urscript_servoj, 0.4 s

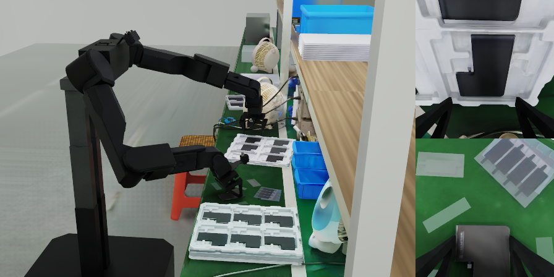R joints -35 32 56 -85 -47 -13 54, 497 -150 15, 45 23 -86, 48 -88 1, 65. L joints 70 -30 -87 30 -26 -70 15, 545 428 40, 1 13 -99, -99 13 0, 78. Camera 579 -1760 805, -11 93 -34, 99 11 0
servoj([-0.6047, 0.5537, 0.9785, -1.4829, -0.8174, -0.2304, 0.9413]) # right
rq_move(90) # right
servoj([1.2297, -0.5210, -1.5225, 0.5261, -0.4573, -1.2284, 0.2561]) # left
rq_move(56) # left

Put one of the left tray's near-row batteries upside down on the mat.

rq_move(123) # right
servoj([1.2025, -0.5011, -1.5061, 0.5156, -0.4573, -1.2138, 0.2093]) # left
rq_move(55) # left
